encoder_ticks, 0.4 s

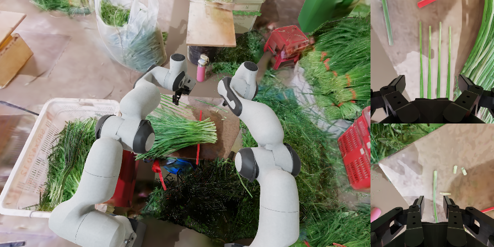R joints 9 64 5 -50 7 119 71, 792 -102 105, 6 20 -98, -95 31 1, 32. L joints -7 58 -5 -61 4 118 48, 765 171 96, 0 -1 -100, -97 26 0, 85. Camera 12 -28 1130, 49 11 -86, 21 -98 -1
2155,2779,2105,1484,2128,3405,2859,32,1968,2708,1994,1358,2099,3395,2597,85

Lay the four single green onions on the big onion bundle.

2137,2828,2160,1487,2186,3497,2796,33,1959,2720,1992,1333,2102,3432,2584,85
